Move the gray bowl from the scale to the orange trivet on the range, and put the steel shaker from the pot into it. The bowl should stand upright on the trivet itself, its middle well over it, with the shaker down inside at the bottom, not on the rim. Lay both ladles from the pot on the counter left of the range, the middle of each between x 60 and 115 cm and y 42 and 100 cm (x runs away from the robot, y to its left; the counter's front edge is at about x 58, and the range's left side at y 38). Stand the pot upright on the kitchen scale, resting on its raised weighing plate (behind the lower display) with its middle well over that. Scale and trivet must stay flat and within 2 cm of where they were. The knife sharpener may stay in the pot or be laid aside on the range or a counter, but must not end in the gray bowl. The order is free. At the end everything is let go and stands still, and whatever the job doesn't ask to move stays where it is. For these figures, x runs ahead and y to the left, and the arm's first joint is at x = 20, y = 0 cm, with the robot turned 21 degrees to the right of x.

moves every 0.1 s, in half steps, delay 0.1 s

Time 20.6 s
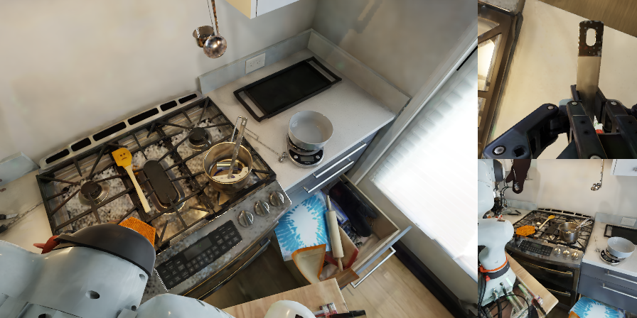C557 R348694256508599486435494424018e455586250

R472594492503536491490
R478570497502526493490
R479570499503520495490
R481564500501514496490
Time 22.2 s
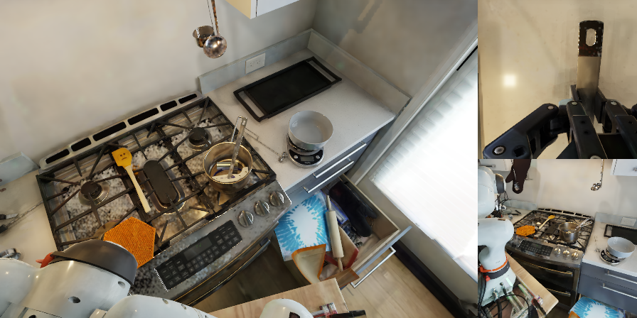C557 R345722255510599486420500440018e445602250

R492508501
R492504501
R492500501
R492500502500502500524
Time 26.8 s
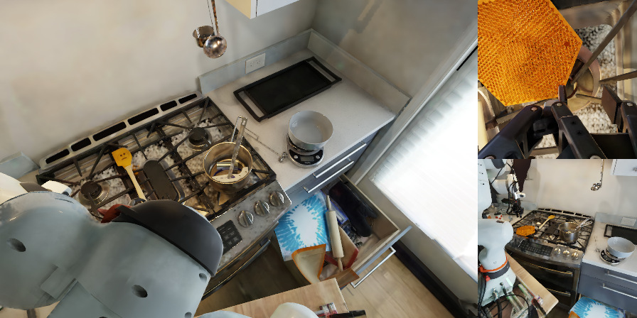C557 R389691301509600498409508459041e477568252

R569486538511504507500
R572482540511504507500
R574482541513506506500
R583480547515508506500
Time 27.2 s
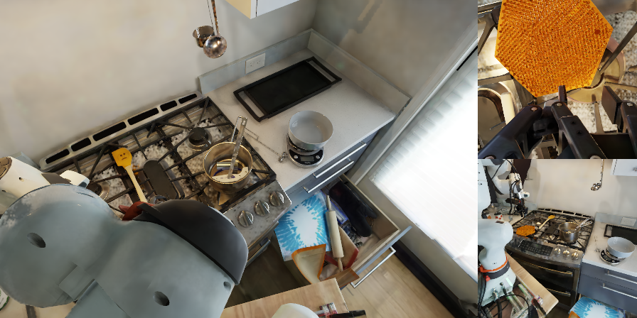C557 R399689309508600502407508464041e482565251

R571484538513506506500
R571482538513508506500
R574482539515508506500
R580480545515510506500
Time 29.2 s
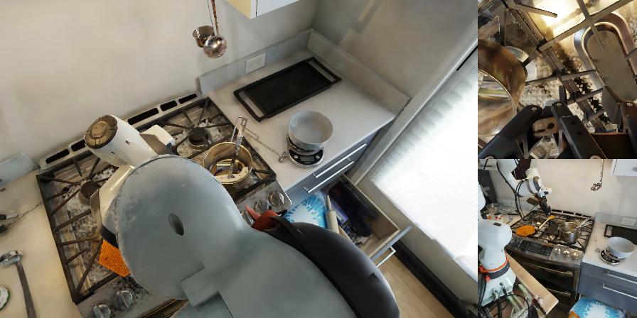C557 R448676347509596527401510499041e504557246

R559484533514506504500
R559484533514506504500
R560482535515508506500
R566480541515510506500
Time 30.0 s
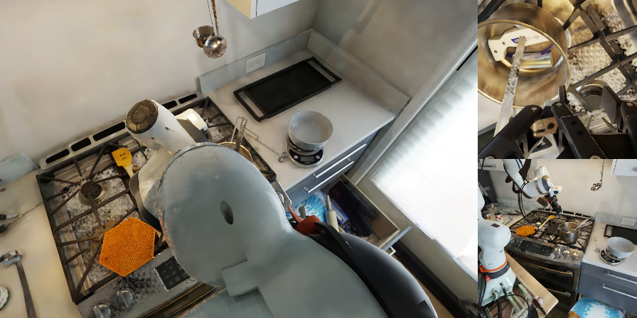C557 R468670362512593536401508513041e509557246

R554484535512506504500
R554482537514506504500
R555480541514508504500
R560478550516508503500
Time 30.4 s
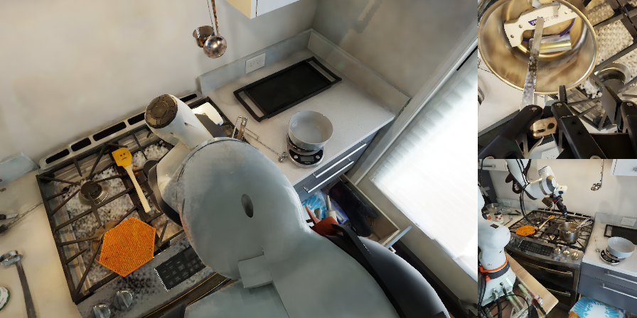C557 R478668368514591540402506519041e510557246

R550480545514506504500
R552482548514506504500
R547484548514506504500
R545486548513506502500
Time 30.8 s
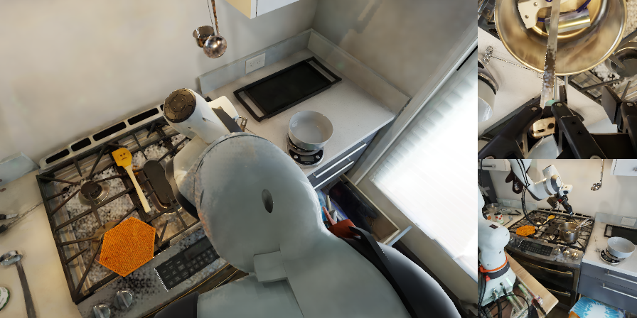C557 R489664375515588544404503527041e512557247

R540490546511504503500
R531494543511504501500
R516500530509500501500
R509500529506498500500
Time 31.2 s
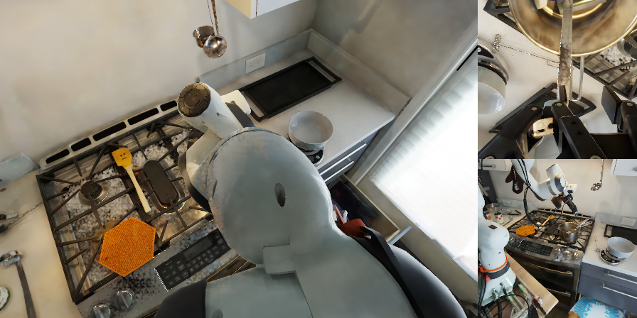C557 R494662379517587547405502531041e512557248

R508502525506498500500
R508500525506498500500
R510500524506498500500
R510500524507498502500
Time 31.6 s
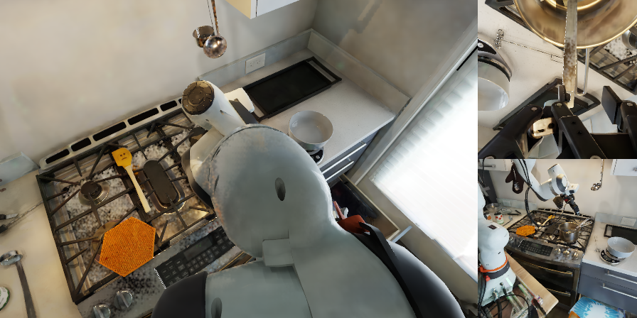C557 R497662382518586547405501533041e512557249

R510500524507498502500
R509500522506498500500
R504502520506496500500
R499504515504496501500
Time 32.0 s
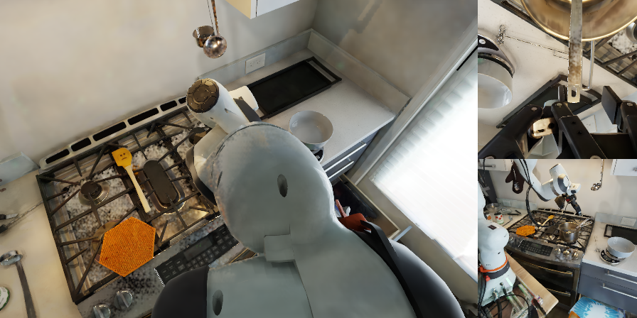C557 R499661383518586548406501534041e512557249

R494504513504496501500
R493504511504496501500
R493504511504494501500
R493504511504494501500
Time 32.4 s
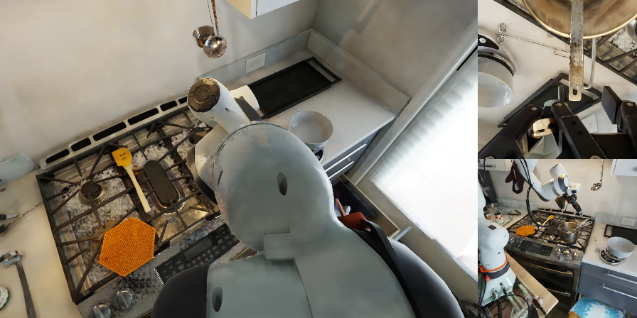C557 R499661384518585549406500534041e512557250

R494506508
R497506503
R496502501
hold
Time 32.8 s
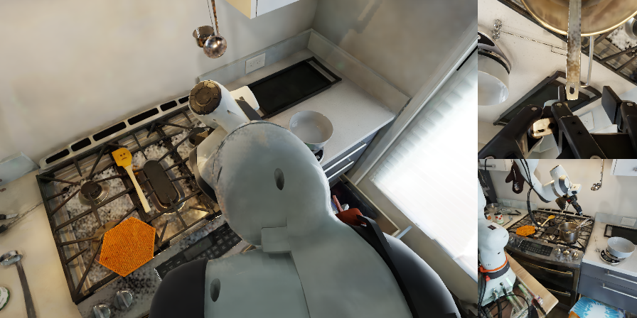C557 R499662385517585550405500532041e511558251

hold
hold
hold
hold
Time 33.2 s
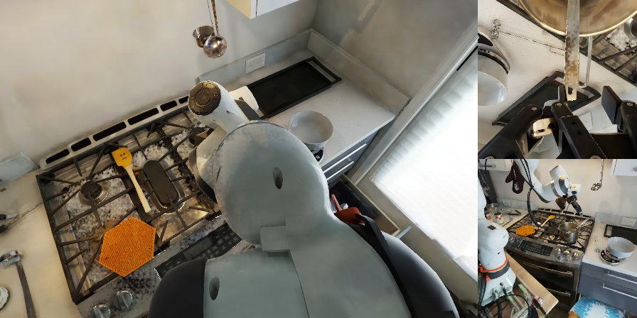C557 R498662385517585550405500532041e511558252

R504526505
R509556514500502500500
R511584520
R508578518
R509578522
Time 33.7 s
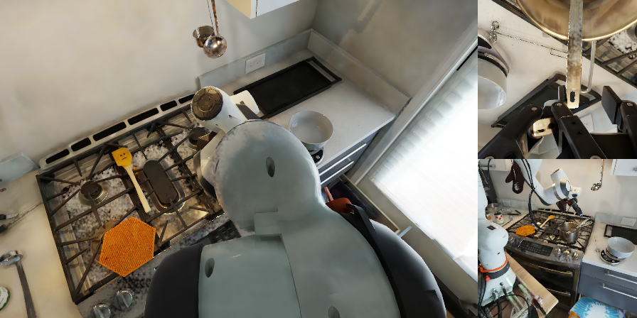C557 R499670386517585550405500532041e509559256

R510570530500504500500
R512560536
R513556540
R512544536
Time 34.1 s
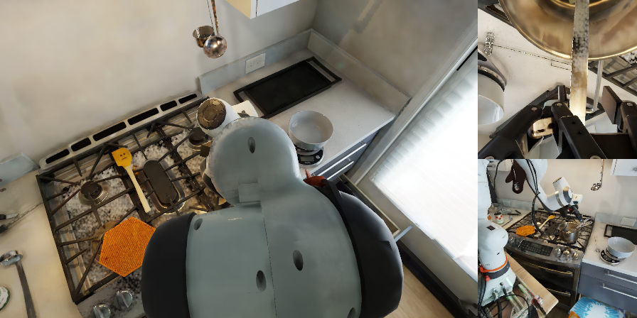C557 R500679389517585550406500533041e507563263

R511534532
R508524525
R506516519
R507508515
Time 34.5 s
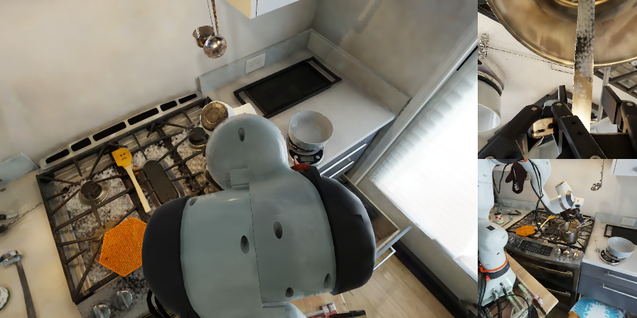C557 R501684392517585550406500533041e505565268

R506504511
R505500509
R504500507
R504500507
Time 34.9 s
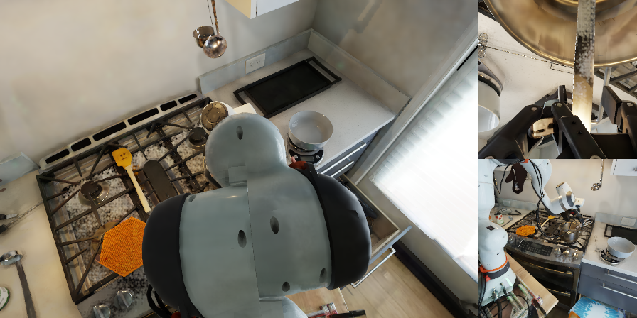C557 R501684393517585550406500533041e504566269

R504502505
R501502504499500498460
R499502503499500498460
R496500501500500500461
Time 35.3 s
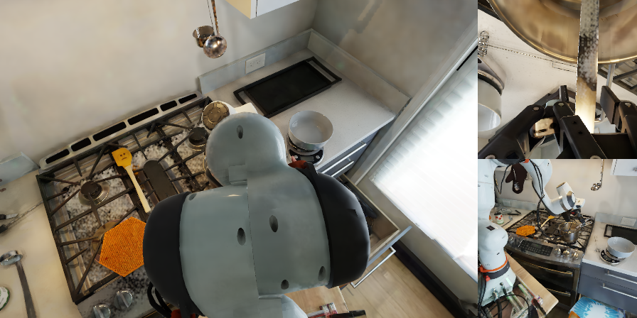C557 R502685393518585550406500533024e504566269

R497500499500500500471
R499500498500500500481
R499500498500500500482
R499500498500500500482
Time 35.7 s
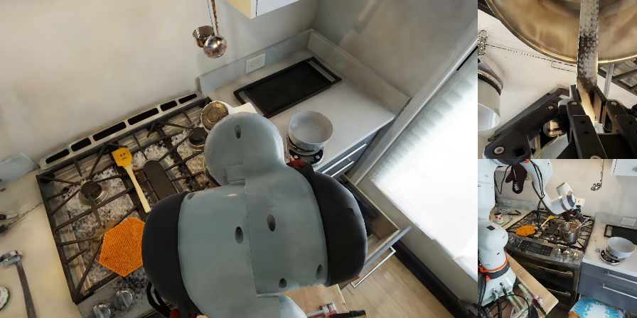C557 R502685394518585550406500533018e504566269

R499500498500500500482
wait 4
R501480502
R501460504
R504436507
R507418508
R508402506
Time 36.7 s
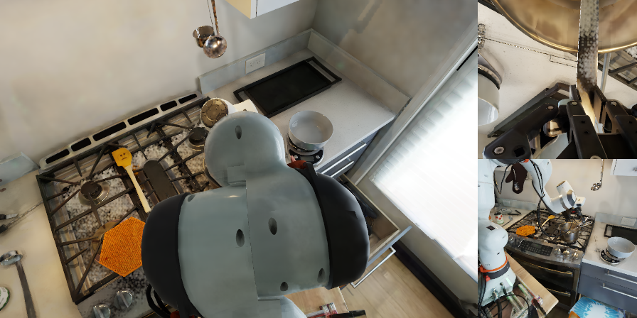C557 R502679396518584552406499534018e505565267

R509394503
R509388503
R509384503
R509388501494498500490
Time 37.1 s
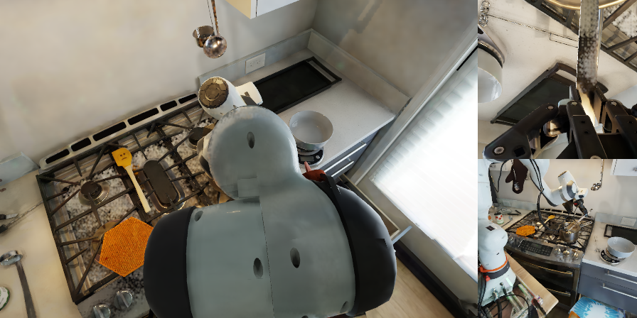C557 R503664399518583552406499534018e507562262

R507394502494498500490
R505428496494498500490
R501460491494498500490
R500486487492498501490
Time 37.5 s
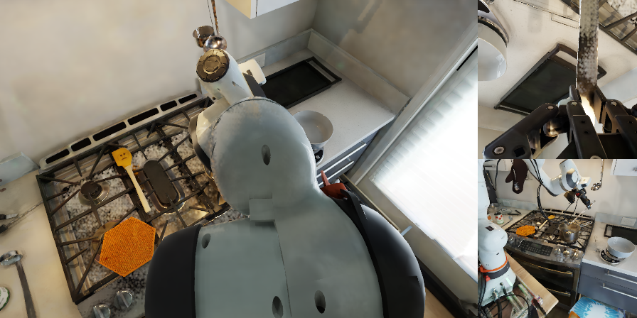C557 R504651401519583553406500535018e509560258

R500498487492498502490
R499498490492498502490
R499498490494498502490
R499496492
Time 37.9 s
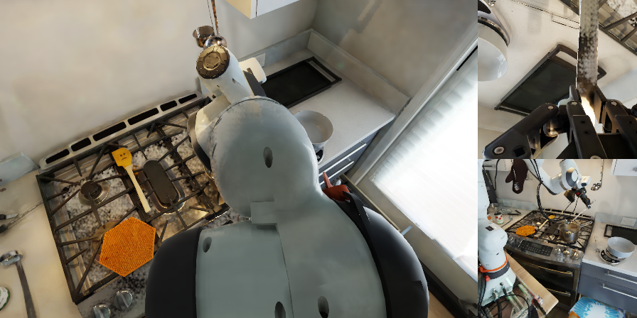C557 R504652400518584551406500534018e509560257

R500494494
R501494496
R501494497
hold
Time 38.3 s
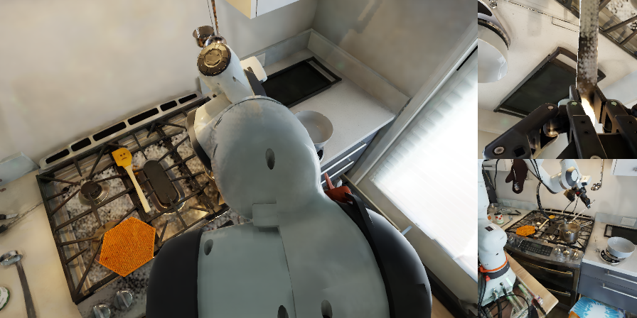C557 R504651399518585550406500534018e510560257

hold
hold
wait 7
R477510480496496499490
R454518462493490498490
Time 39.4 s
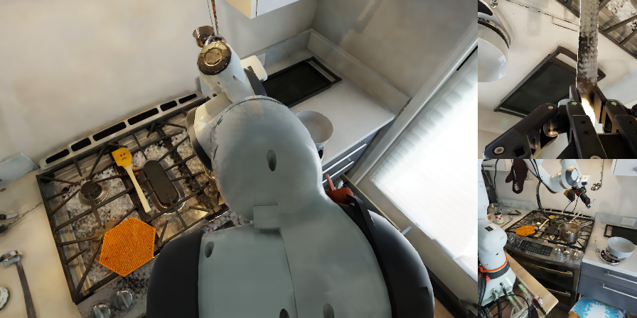C557 R504651399518585550406500534018e510560256

R432524446491486499490
R441518448494488500490
R441516441491488499490
R442514437491488499490
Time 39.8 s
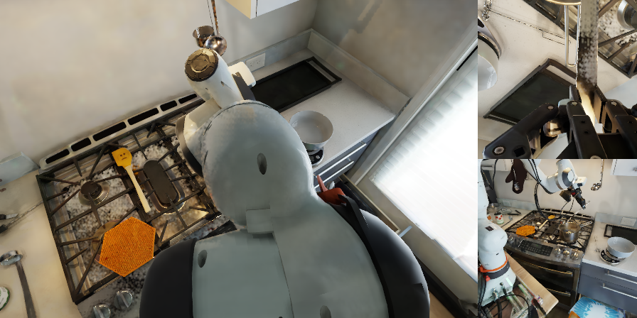C557 R494655393515587547404502528018e509559255

R435516431491486499490
R445512440493488498490
R444514438493488498490
R442514437493486498490
